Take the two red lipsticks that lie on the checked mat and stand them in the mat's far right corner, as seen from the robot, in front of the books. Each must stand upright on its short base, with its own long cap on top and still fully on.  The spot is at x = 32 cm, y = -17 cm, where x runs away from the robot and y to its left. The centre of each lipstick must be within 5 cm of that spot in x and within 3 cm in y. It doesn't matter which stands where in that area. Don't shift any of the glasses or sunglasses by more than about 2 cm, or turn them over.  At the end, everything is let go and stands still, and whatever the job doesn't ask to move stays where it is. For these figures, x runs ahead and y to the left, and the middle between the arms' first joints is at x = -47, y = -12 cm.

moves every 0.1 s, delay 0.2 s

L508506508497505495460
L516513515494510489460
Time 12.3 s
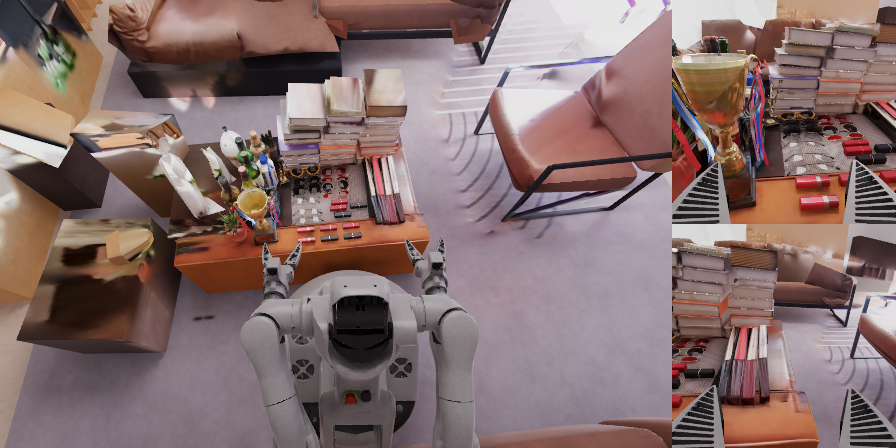C562 R583798394501536593600497500119e563749232 L452799390500537593600498501119e469747229

L528515528489511482460e461575546
L537515537485510478460e457596581
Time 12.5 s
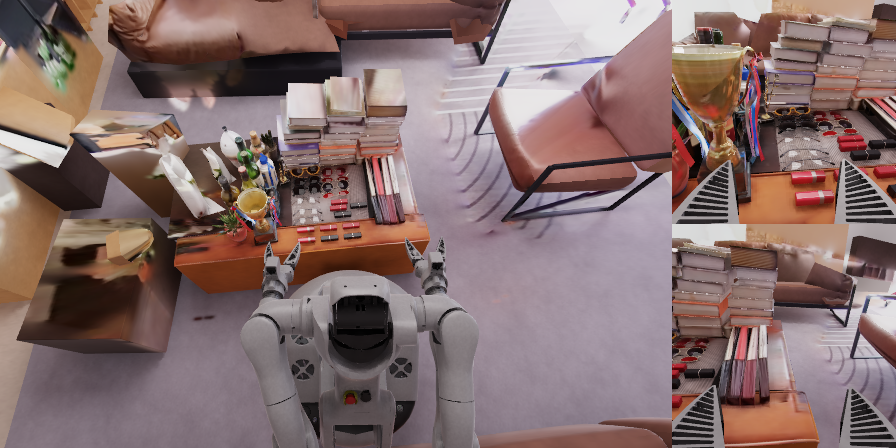C562 R583798394501536593600497500119e563749232 L454802391506541591600493497088e467752231

L545514544480506477461e469601613
L547513548482500475484e458578608
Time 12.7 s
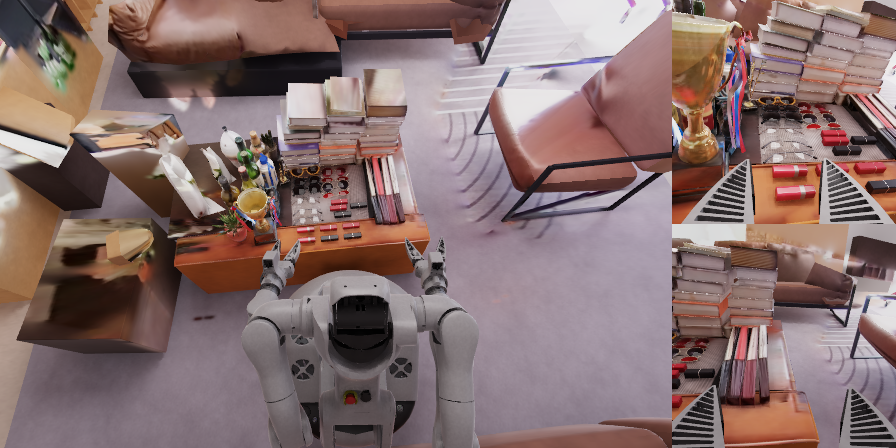C562 R583798394501536593600497500119e563749232 L458806395516546587598480492055e462764239

L538506537481501483500e431549601
L539512537474497483500e430538614
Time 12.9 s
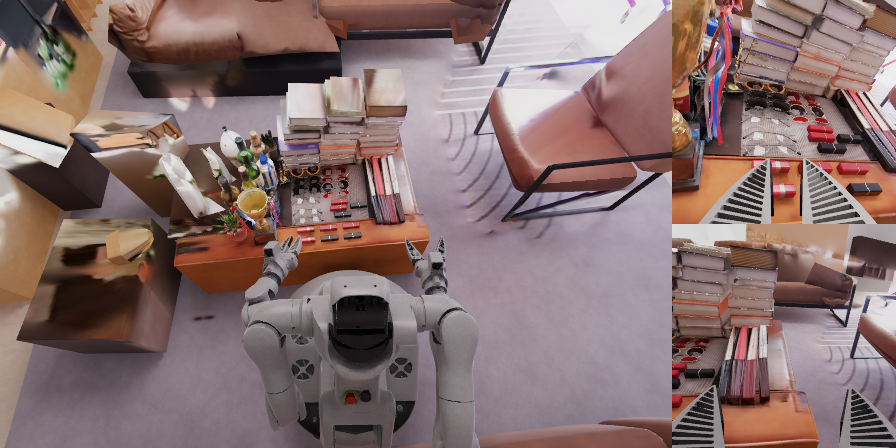C562 R583798394501536593600497500119e563749232 L463808402523550583594466494027e456777251

L545517540467493481500e345480626
L548521543460488478500e303419661
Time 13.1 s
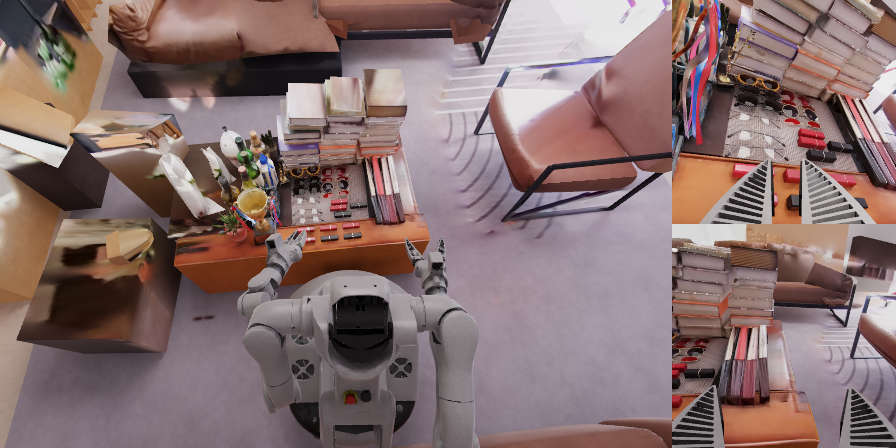C562 R583798394501536593600497500119e563749232 L468809408526551582590457498026e451784261

L543539540449481476500e306376694
L526575528434472476500e339351714
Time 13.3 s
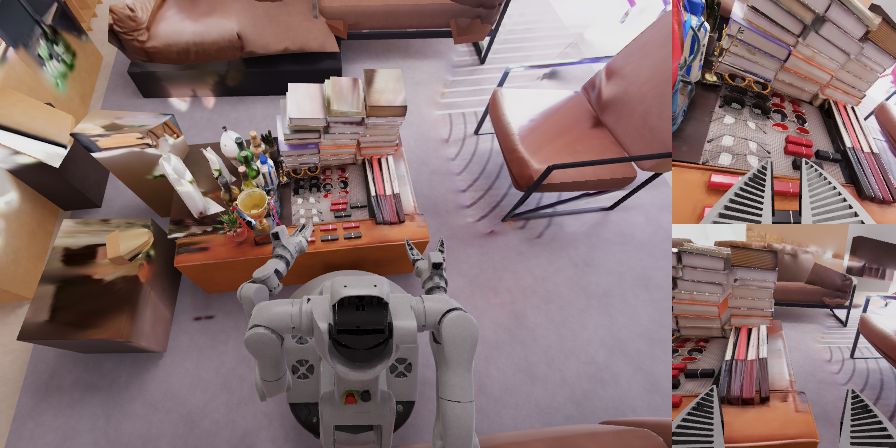C562 R583798394501536593600497500119e563749232 L476803416531547582587451495026e440786270

L497616521420463480500e384341717
L466647521411455486500e428342706
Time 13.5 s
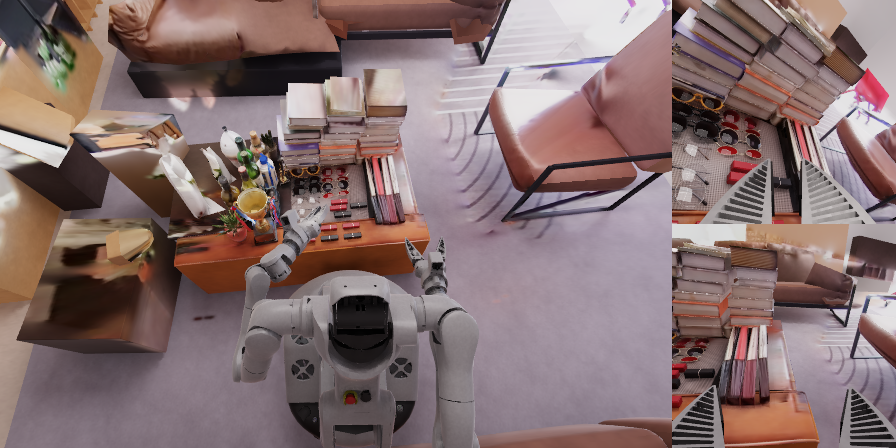C562 R583798394501536593600497500119e563749232 L494787425544538582577438487026e422782285

L438663529407448492500e467354687
L410668544406440497500e498375661
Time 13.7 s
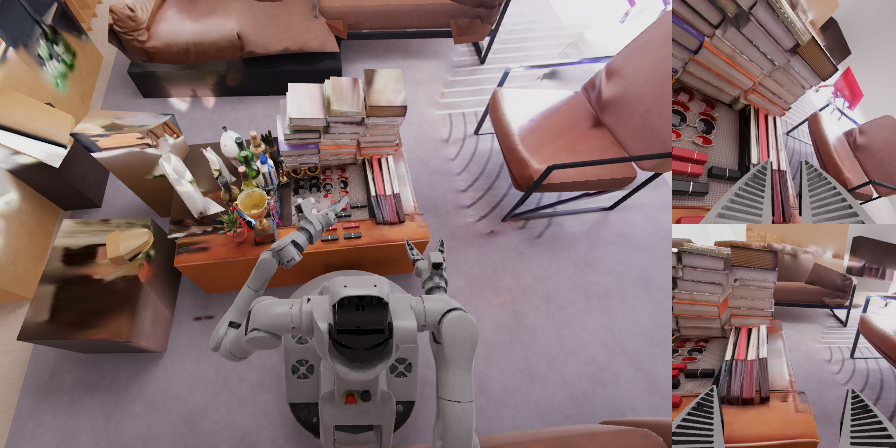C562 R583798394501536593600497500119e563749232 L513782427555539574565425491026e408774306

L392663559408433499500e522401637
L386651571412429499500e540430614
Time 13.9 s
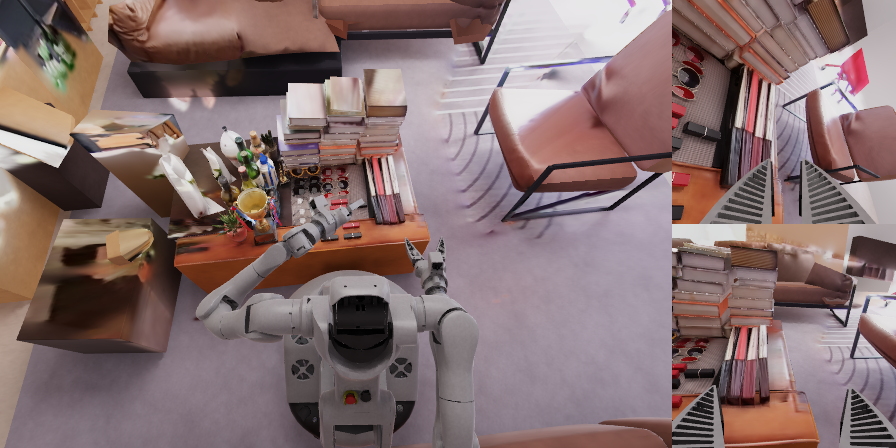C562 R583798394501536593600497500119e563749232 L525788426560549564558419507026e402762327

L397630575420429498500e554457596
L424592568438439496500e559479575
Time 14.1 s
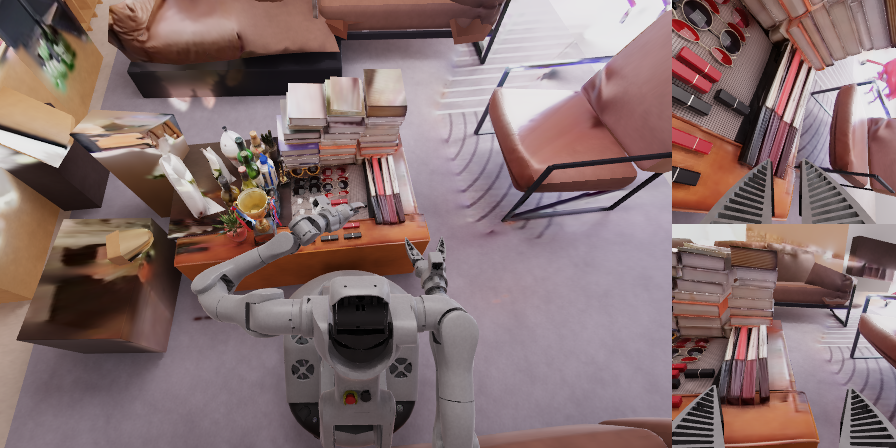C562 R583798394501536593600497500119e563749232 L521804430553565554551425541026e403751342

L466555547457453493500e556493555
L494527530475470493500e542500534
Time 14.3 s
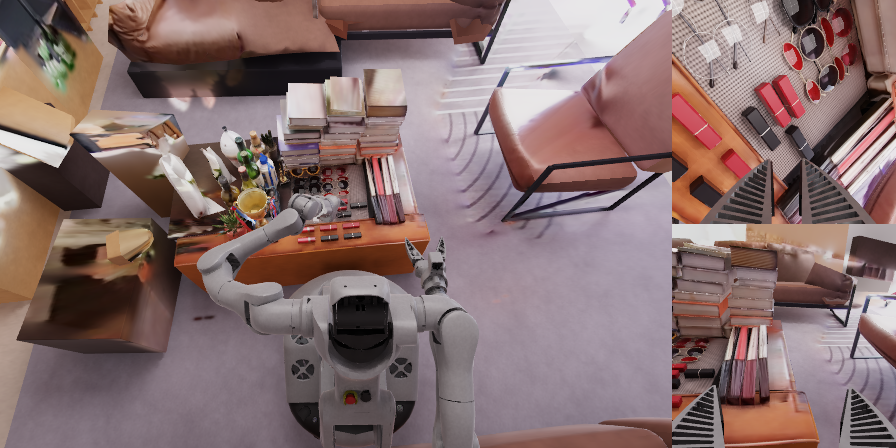C562 R583798394501536593600497500119e563749232 L504825442536584540528450582026e409746355

L506510518490485495500
L505504507497495497500
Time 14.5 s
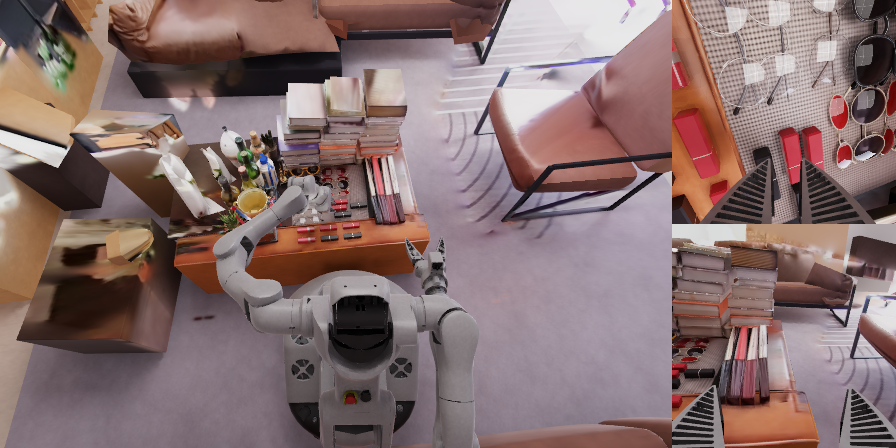C562 R583798394501536593600497500119e563749232 L498835450531591526499473596026e418744365

L502502502
hold
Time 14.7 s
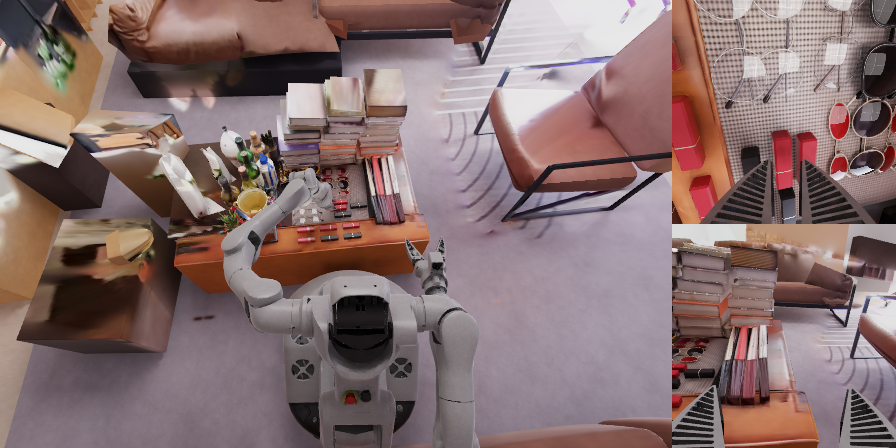C562 R583798394501536593600497500119e563749232 L499836453532592524490478597026e422745368

L502500499
L502500499
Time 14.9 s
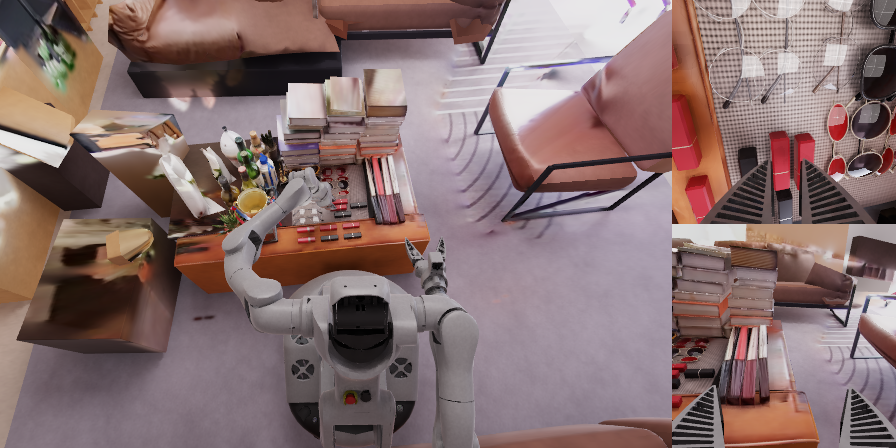C562 R583798394501536593600497500119e563749232 L498836454532592524489478597026e423745368

L502500499
L502500499
hold
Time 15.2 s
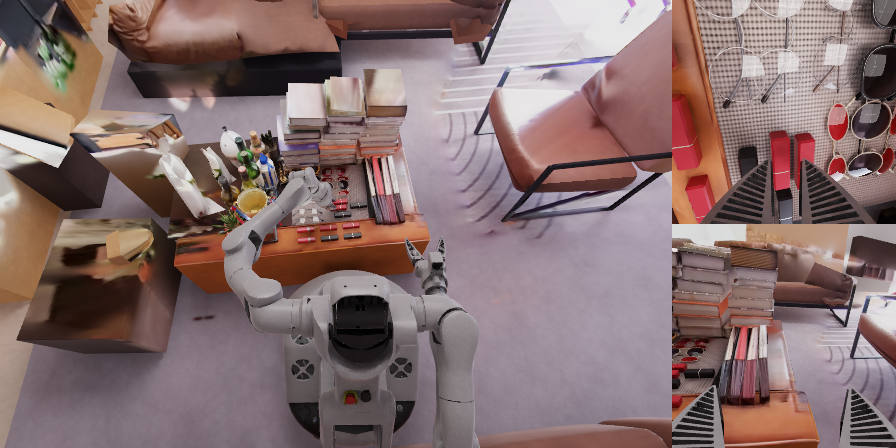C562 R583798394501536593600497500119e563749232 L499836454532592524489478597026e423745368

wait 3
L500503500
L500505500
L500506499
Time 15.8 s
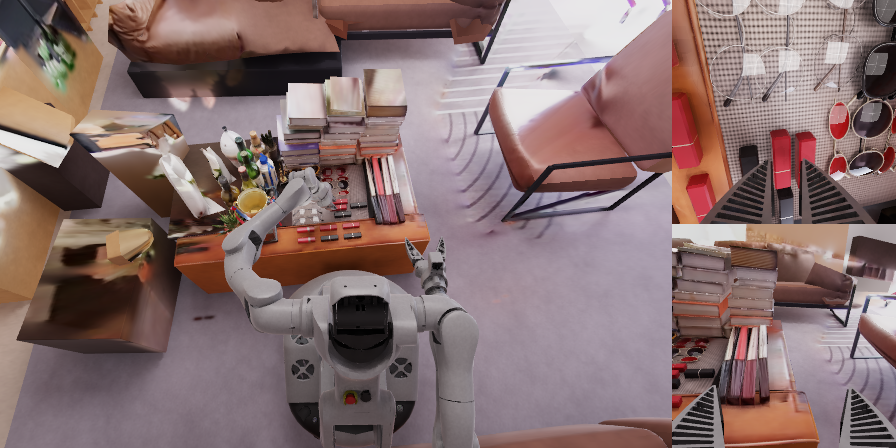C562 R583798394501536593600497500119e563749232 L499837453532592524489478597026e423745368

L500505499
L500506499
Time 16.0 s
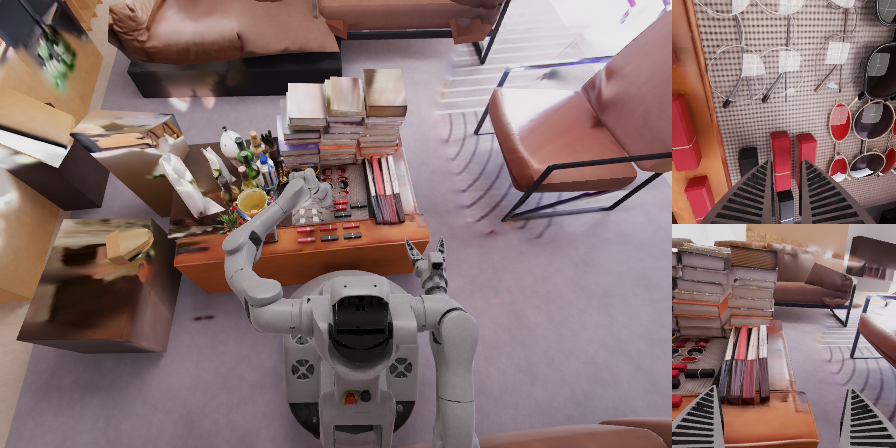C562 R583798394501536593600497500119e563749232 L499837454532592524489478597026e423745368

L500506500
L500507499
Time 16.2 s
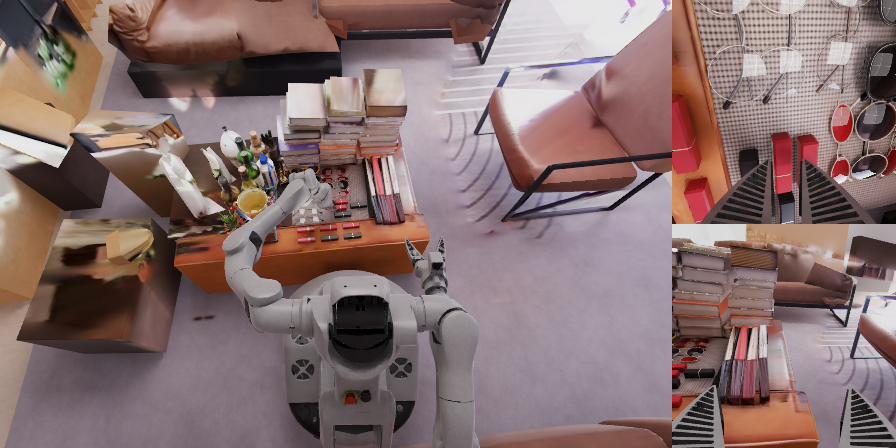C562 R583798394501536593600497500119e563749232 L499838453532591524489478597026e423746368

L500505499e504508498
L499505499e504509498
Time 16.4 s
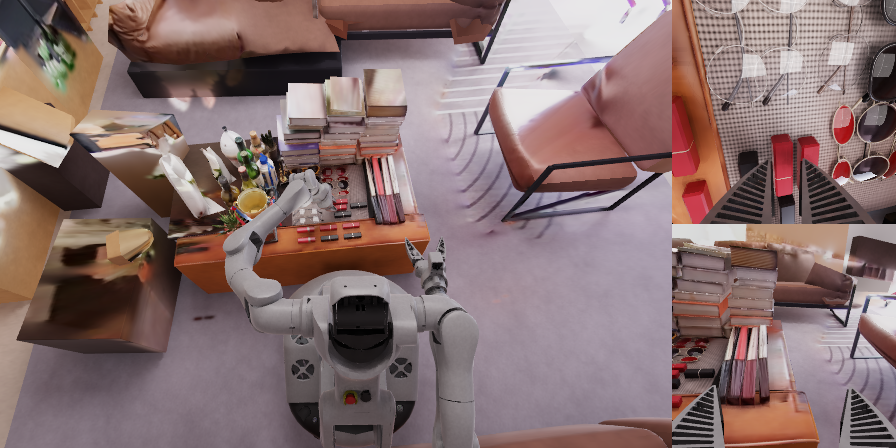C562 R583798394501536593600497500119e563749232 L499839454533591524489478597026e423746368

L500506499
L499506499
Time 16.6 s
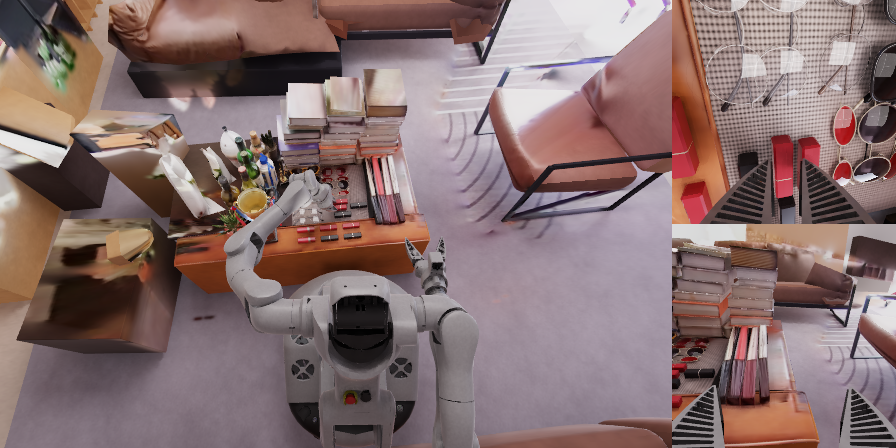C562 R583798394501536593600497500119e563749232 L499840454533591524489478597026e424748367

L498505501
L498505501
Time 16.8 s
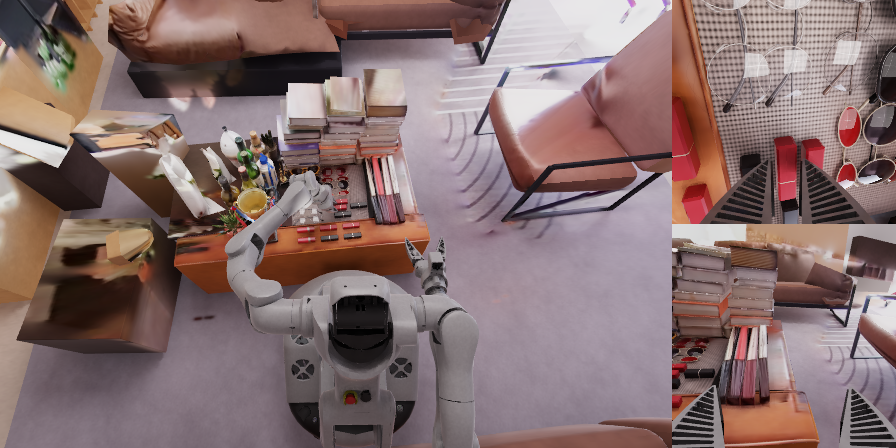C562 R583798394501536593600497500119e563749232 L500841453533591523489479597026e424749367

L498505501
L498504502
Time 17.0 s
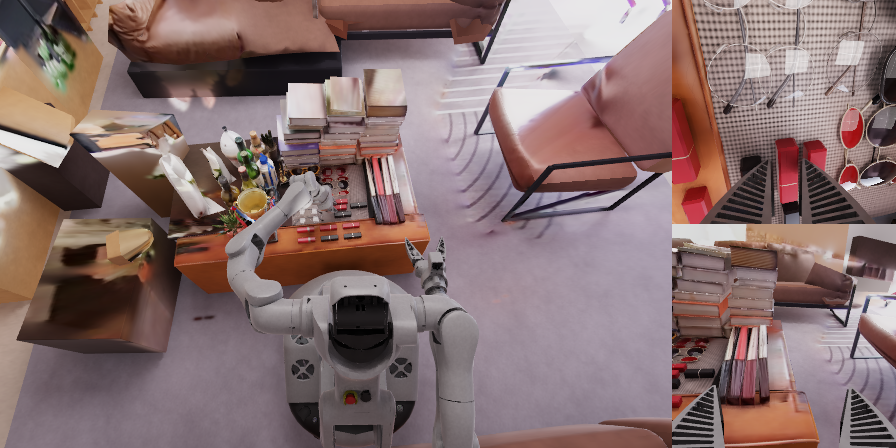C562 R583798394501536593600497500119e563749232 L499842453533591523489479597026e424749367

L498503503
L498503503
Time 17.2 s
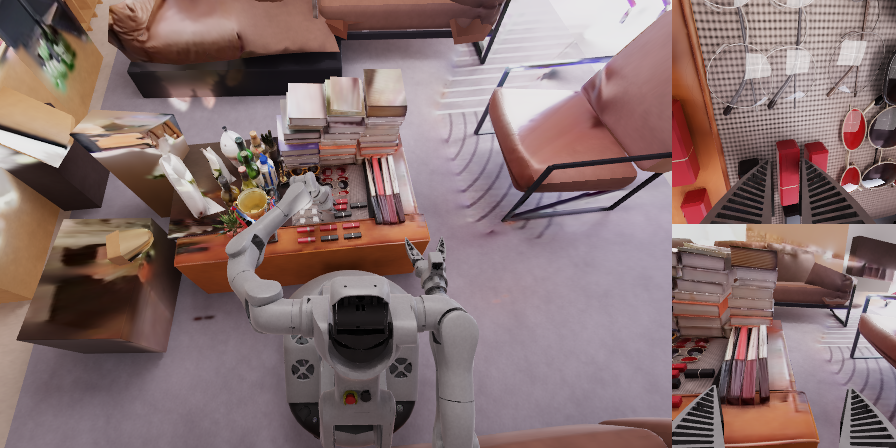C562 R583798394501536593600497500119e563749232 L499843453533591523489479597026e424749367

L498503502
L498502502
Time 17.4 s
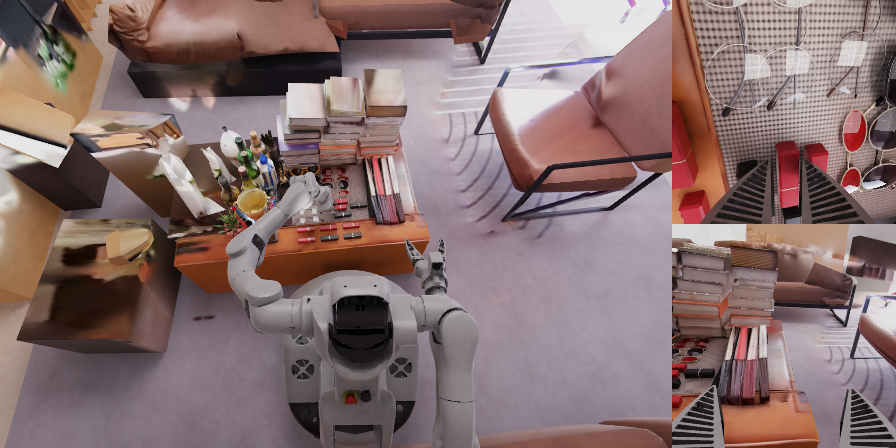C562 R583798394501536593600497500119e563749232 L499843453533591523489479597026e425750367

L498501501
L498501501
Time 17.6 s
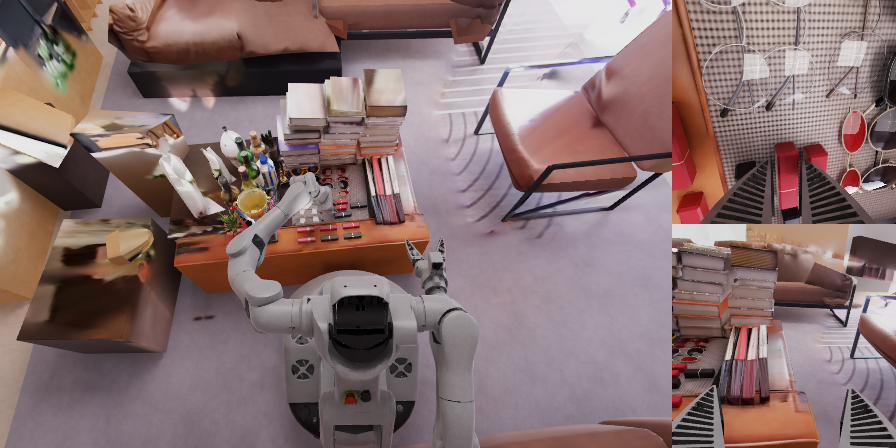C562 R583798394501536593600497500119e563749232 L499844453533591523489479597026e425750367

L498501501
L498501501
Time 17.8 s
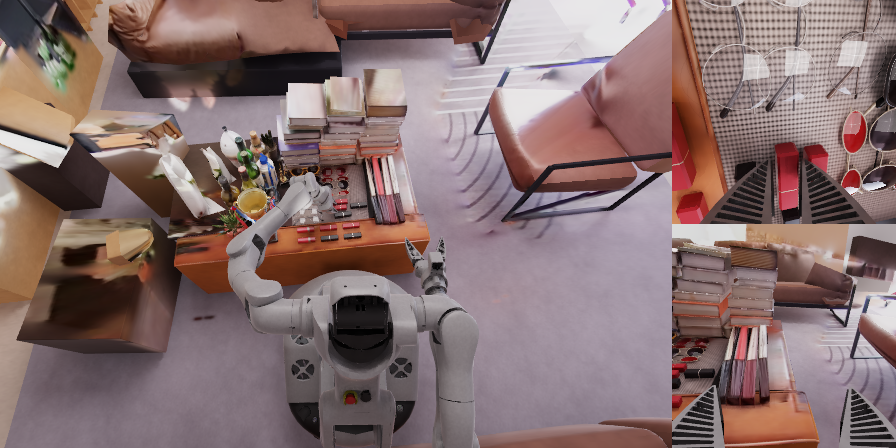C562 R583798394501536593600497500119e563749232 L499844453533591523489479597026e425750367

hold
hold
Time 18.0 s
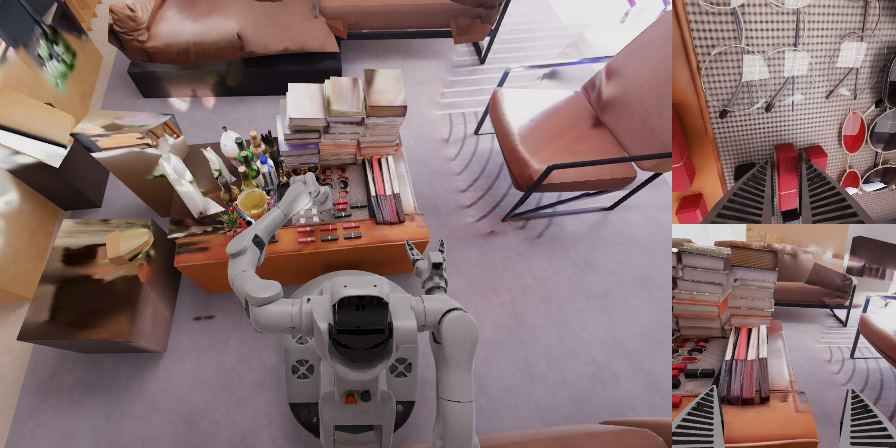C562 R583798394501536593600497500119e563749232 L499844454533591524489479597026e425750367

hold
L500500500500500500494
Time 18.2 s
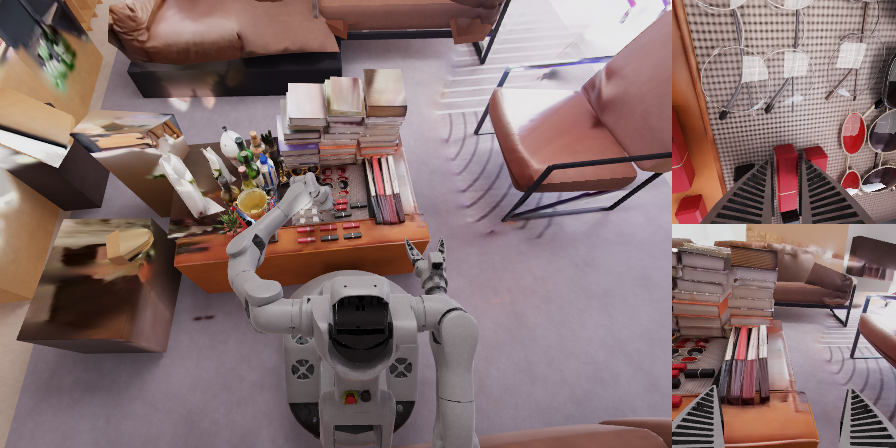C562 R583798394501536593600497500119e563749232 L499844454533592524489479597026e425750367

L500500500500500500494
L500500500500500500488
L500500500500500500489
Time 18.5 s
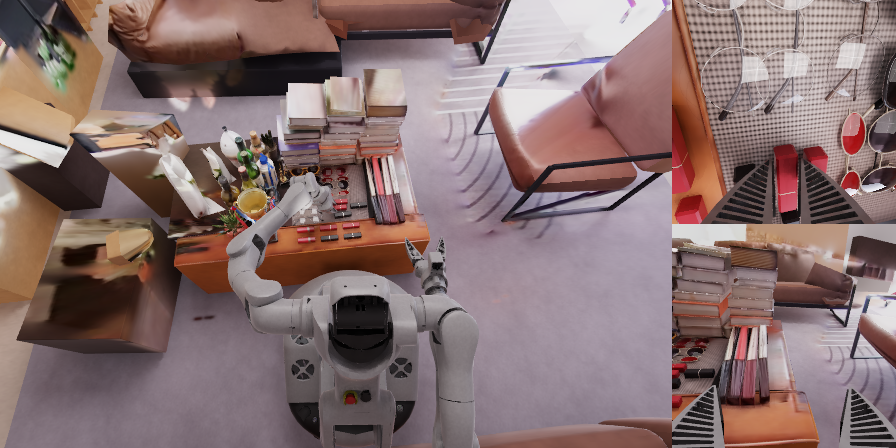C562 R583798394501536593600497500119e563749232 L499844454533592524489479597022e425750367

L500500500500500500490
L500500500500500500494
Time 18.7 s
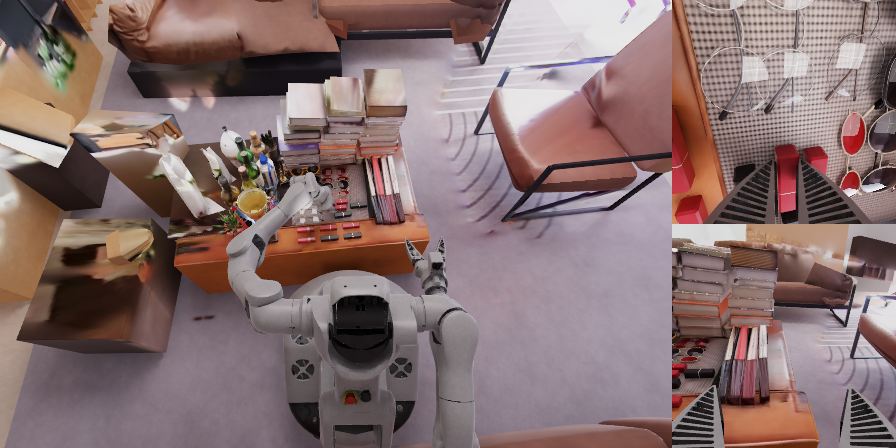C562 R583798394501536593600497500119e563749232 L499844454533592524489479597019e425750367

L500500500500500500494
L500500500500500500494
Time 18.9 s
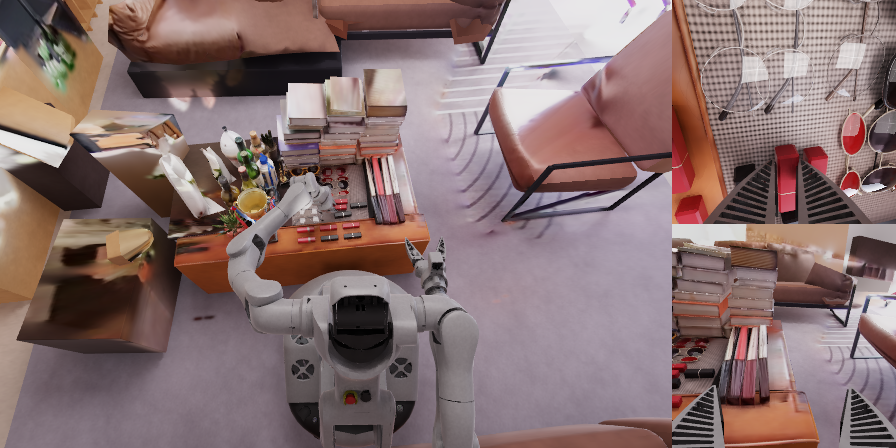C562 R583798394501536593600497500119e563749232 L499844454533592524489479597018e425750367

L500500500500500500504
hold
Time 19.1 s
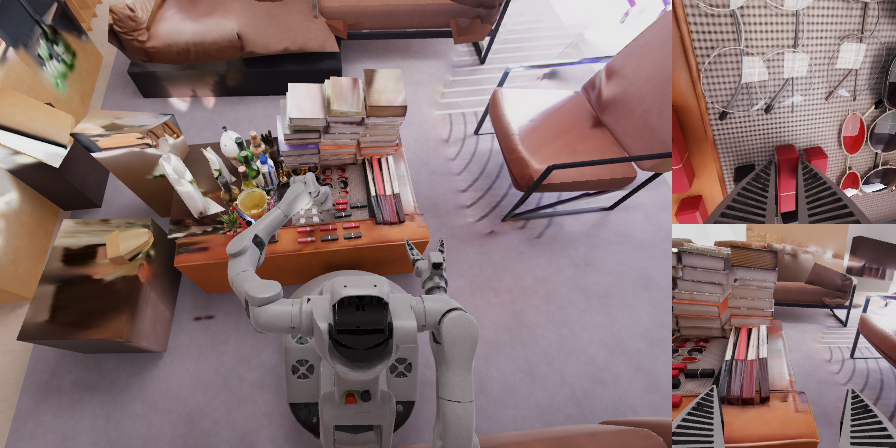C562 R583798394501536593600497500119e563749232 L499844454533592524489479597018e425750367

hold
L499483501503502502500
L498467502506504504500
L498452509515510511500
L500445514523516516500
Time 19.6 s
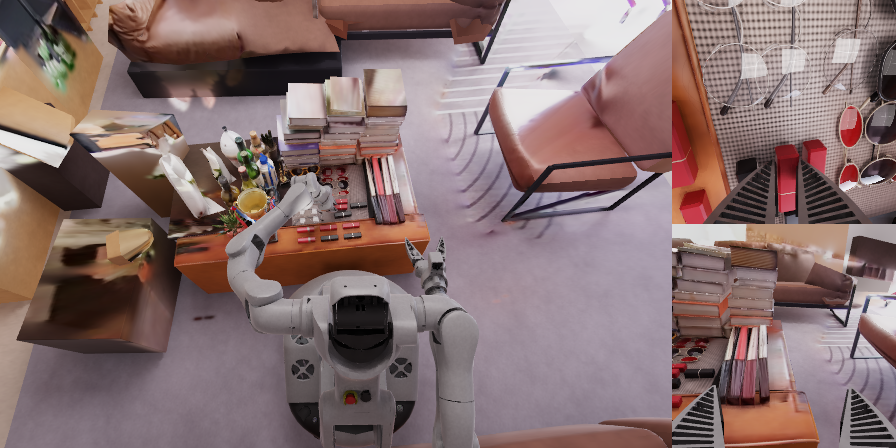C562 R583798394501536593600497500119e563749232 L500840453532591525492476597018e424748367

L505445519525519517500
L506452522524519517500
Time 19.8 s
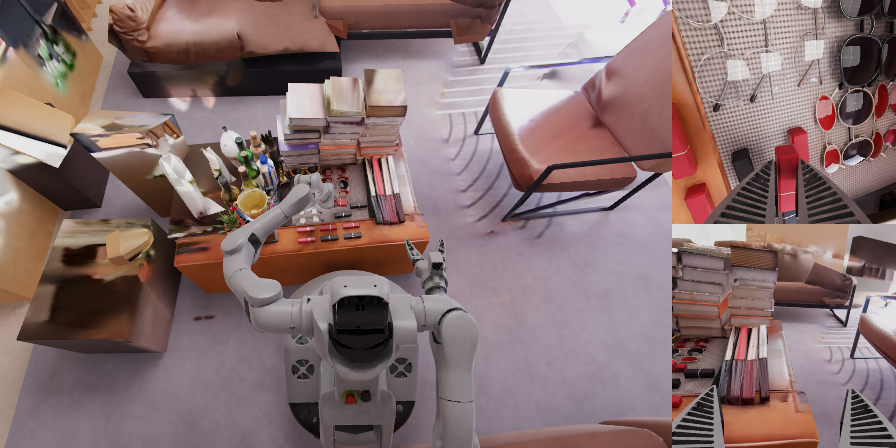C562 R583798394501536593600497500119e563749232 L500832455525591534504464593018e422744368

L510459524524520518500
L512464525524520519500e506468513
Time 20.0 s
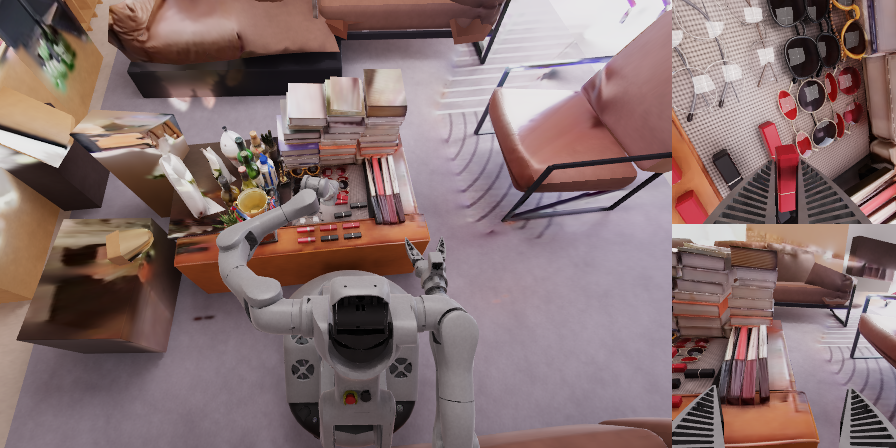C562 R583798394501536593600497500119e563749232 L501822458519587546523451584018e421739369

L514470527522520519500e510467514
L514465535524521519500
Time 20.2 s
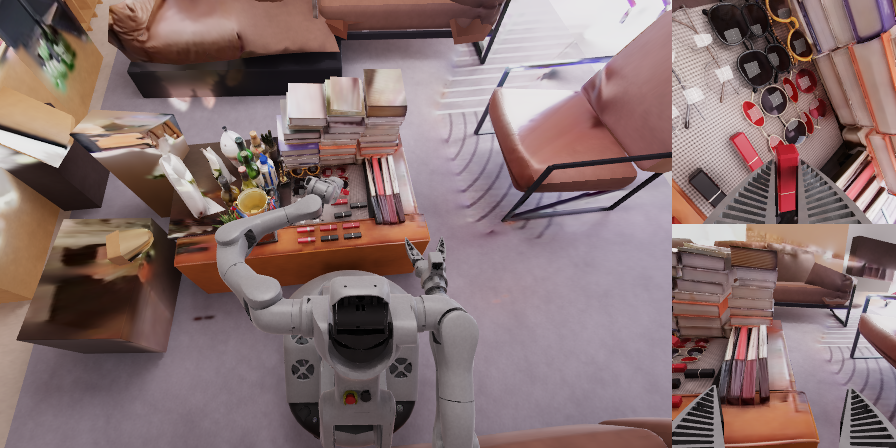C562 R583798394501536593600497500119e563749232 L503817462515581557542443570018e422734371

L517473535523521520500
L517484532521521521500
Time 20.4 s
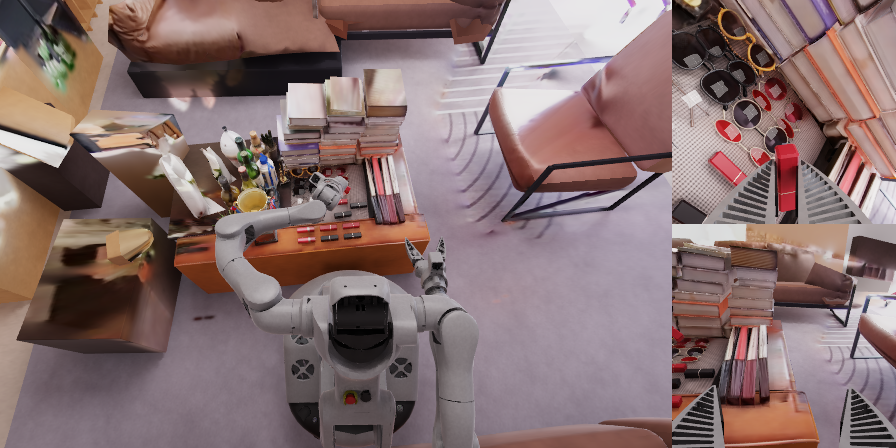C562 R583798394501536593600497500119e563749232 L505812468513573567560440553018e424729374

L519489534520521521500e520485512
L519494535520521521500e523488511
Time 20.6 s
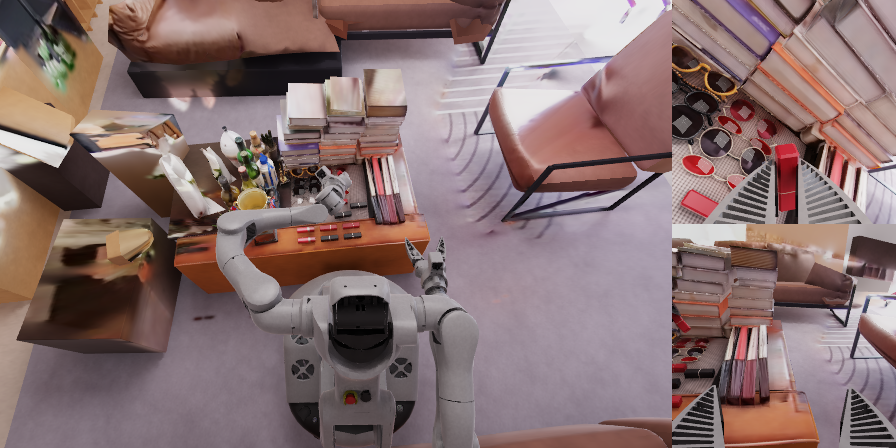C562 R583798394501536593600497500119e563749232 L508808474514563576576444533018e426727376

L521498540521521522500
L522508541520520522500
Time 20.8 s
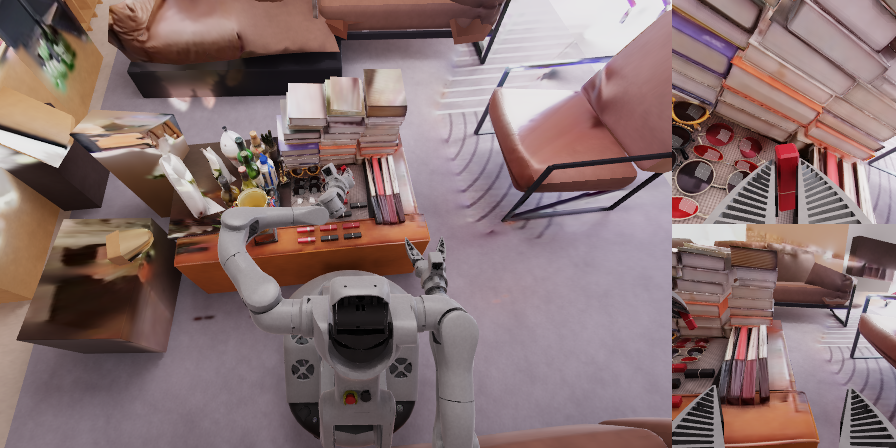C562 R583798394501536593600497500119e563749232 L512808480517555582587453514018e430725378

L522526540517519521500
L522538540516517520500
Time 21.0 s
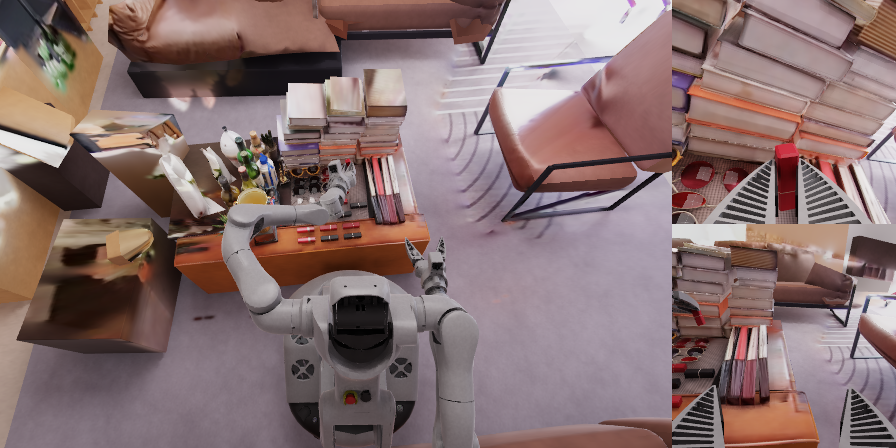C562 R583798394501536593600497500119e563749232 L516808489521545587594468494018e436725380

L517547529511511515500e546544496
L515548519506507508500e543546490
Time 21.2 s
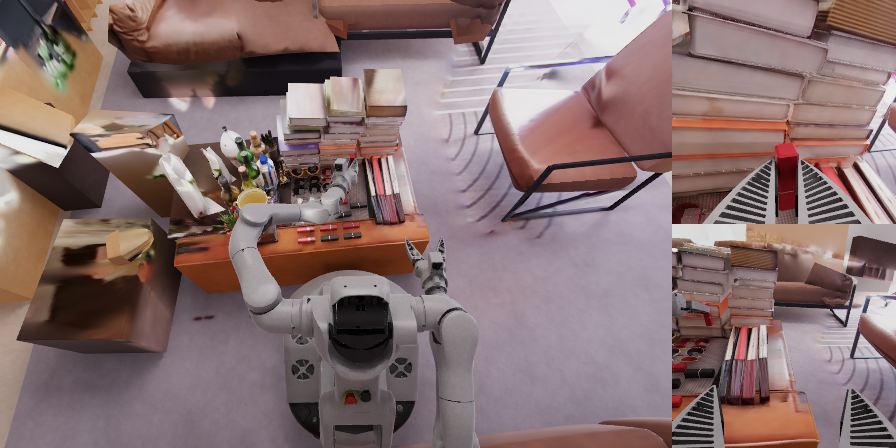C562 R583798394501536593600497500119e563749232 L519813498527538589596484478018e444729382

L507544508501503504500
L504533503
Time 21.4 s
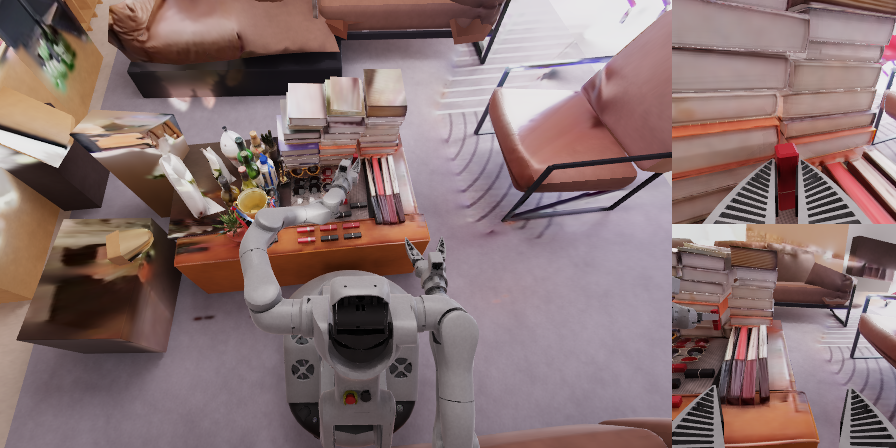C562 R583798394501536593600497500119e563749232 L523821504530534589595495470018e453737381

L504514502
L501506500
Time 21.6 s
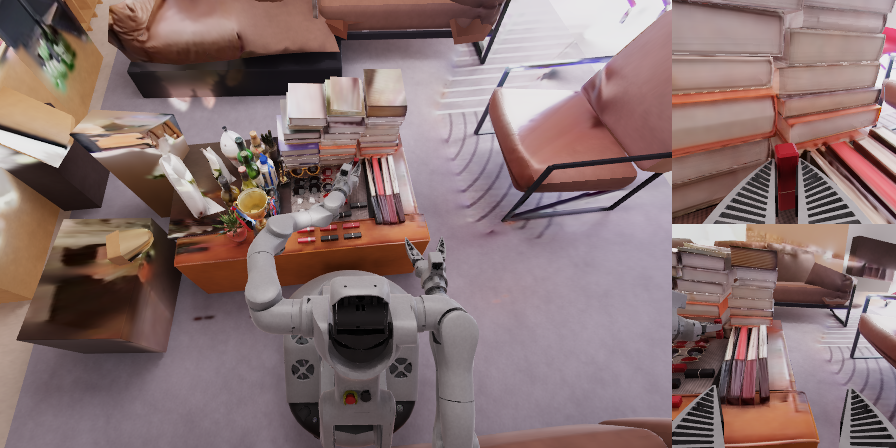C562 R583798394501536593600497500119e563749232 L523830506531534589595498468018e460744379

hold
hold
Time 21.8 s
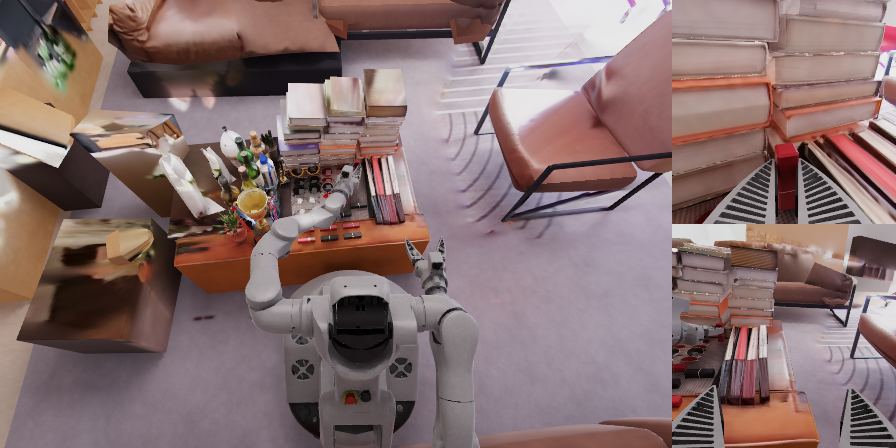C562 R583798394501536593600497500119e563749232 L524832506531534589595499468018e463746378

hold
hold
